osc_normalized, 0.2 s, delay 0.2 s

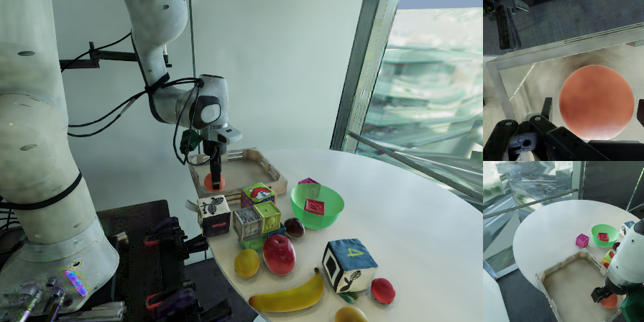R 367 214 42, 0 0 -100, 24 97 0, 85. Camera 189 -449 493, 33 82 -47, 93 -36 4

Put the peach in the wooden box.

[-0.003, -0.004, 0.015, 0.000, 0.000, 0.000, -0.93]
